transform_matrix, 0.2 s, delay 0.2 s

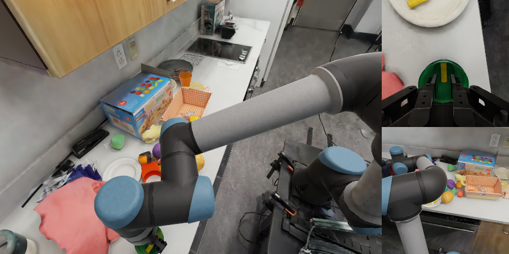R 489 432 105, 0 0 -100, -97 24 0, 19. Camera 342 486 685, 26 -62 -74, -92 -39 0
matrix: -0.240 -0.971 -0.005 0.489 -0.971 0.240 -0.002 0.432 0.003 0.004 -1.000 0.105; gripper: 0.019

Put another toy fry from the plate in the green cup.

matrix: -0.029 -0.999 -0.035 0.461 -0.996 0.027 0.081 0.338 -0.080 0.037 -0.996 0.128; gripper: 0.026
